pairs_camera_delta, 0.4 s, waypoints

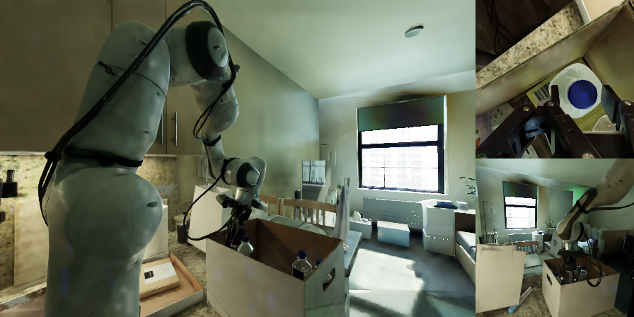R -34 329 706, -34 93 -13, -27 3 96, 48. Camera 541, -1 -100 1

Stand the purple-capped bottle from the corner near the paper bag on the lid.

position x=-2 y=+4 z=+1 rotation rx=+1.0 ry=-0.5 rz=-1.1 grip=+1
